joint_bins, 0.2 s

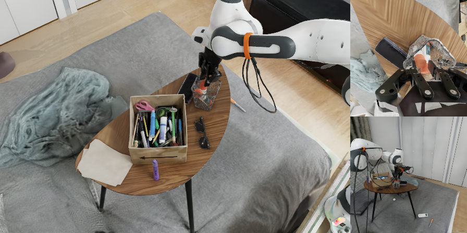R joints 1 21 -3 -95 11 118 -69, 673 19 118, 8 16 -98, -90 43 -1, 35. Camera 176 764 1054, 40 -46 -79, -75 -66 0

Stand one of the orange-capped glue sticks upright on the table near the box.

128 130 128 127 128 131 128 101
